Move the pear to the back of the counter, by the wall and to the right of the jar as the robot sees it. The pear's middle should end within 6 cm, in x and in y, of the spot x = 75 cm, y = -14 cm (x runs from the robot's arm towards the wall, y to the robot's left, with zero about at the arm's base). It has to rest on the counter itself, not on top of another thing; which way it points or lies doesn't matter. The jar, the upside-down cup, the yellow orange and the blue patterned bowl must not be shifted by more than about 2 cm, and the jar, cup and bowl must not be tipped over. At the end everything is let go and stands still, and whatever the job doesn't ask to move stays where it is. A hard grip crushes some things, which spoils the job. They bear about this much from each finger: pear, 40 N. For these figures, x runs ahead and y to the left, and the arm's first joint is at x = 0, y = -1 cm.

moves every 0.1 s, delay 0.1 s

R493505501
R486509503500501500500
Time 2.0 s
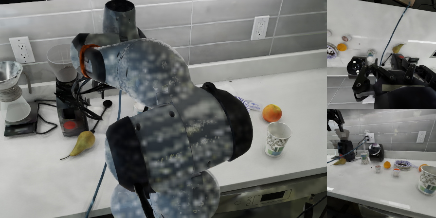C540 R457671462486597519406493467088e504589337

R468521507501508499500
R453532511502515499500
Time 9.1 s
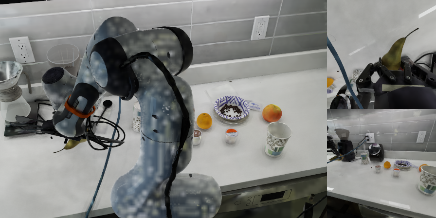C540 R420723471504597525403498524066e487590392

R565425506506496496490
R580446510505494496490
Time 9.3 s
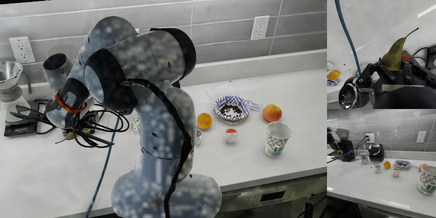C540 R426711472504596526403498523066e487586378

R587463513504493497490
R588478515503492498490
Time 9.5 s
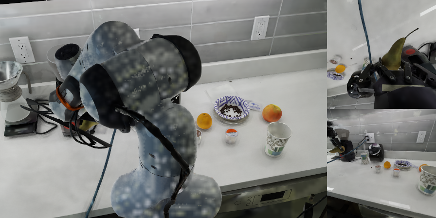C540 R438704473505596528402499520066e489585367

R584486516502491499490
R579490518503490499490
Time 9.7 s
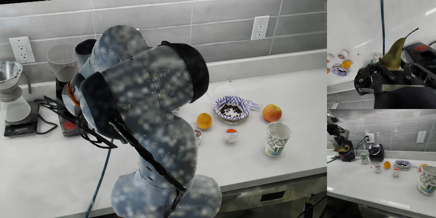C540 R452701475505596528401500517066e491585361

R577492519503490500490
R576492521503490500490
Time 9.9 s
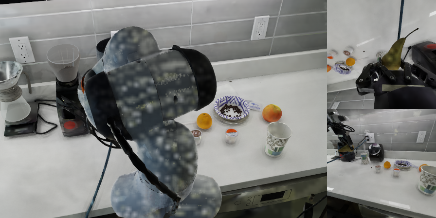C540 R466701477504596528401500513066e493584359

R578491522503490500490
R579491523503490499490
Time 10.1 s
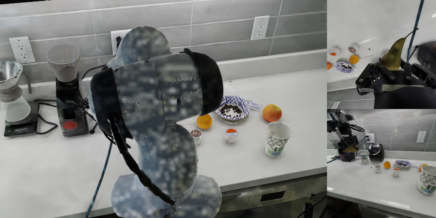C540 R478701479502596529400500508066e495584359

R580491524502490499490
R580492525502490499490
